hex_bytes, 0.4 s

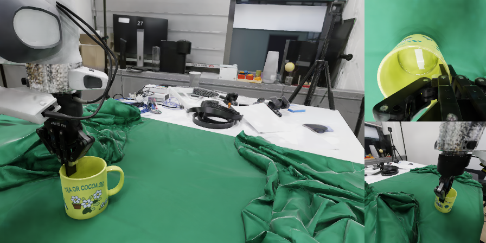R -219 265 407, -1 100 0, -93 -1 38, 6. Camera 347, 2 34 94, 100 -6 0

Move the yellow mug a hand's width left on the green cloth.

8018017FB800800800FF9
